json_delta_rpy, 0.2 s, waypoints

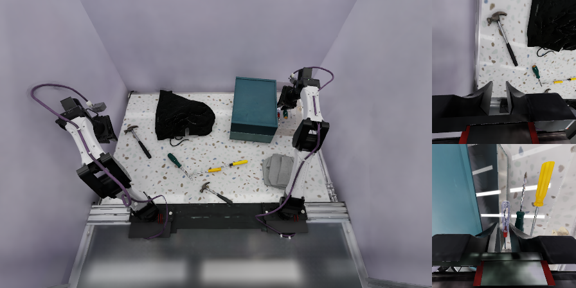R 530 -343 125, 45 24 -86, -12 -94 -32, 30. L 287 475 203, 42 -2 -91, 19 -98 11, 30. Camera -173 12 964, 49 0 -87, -1 -100 0

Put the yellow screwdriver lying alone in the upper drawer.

{"right": {"position": {"x": -20.5, "y": 9.7, "z": 82.6}, "rotation": {"roll": -2.0, "pitch": -5.4, "yaw": 2.1}}, "left": {"position": {"x": 0.0, "y": 0.1, "z": 0.1}, "rotation": {"roll": 0.0, "pitch": -0.1, "yaw": 0.0}}}
